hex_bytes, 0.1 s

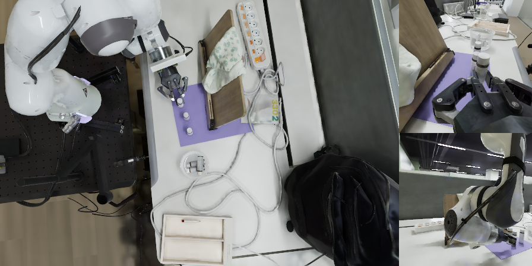R -83 1019 254, 35 37 -86, -92 -3 -38, 23. Camera 1084, 0 99 12, 100 0 0

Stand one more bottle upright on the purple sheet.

7D88028098027F3806FFF
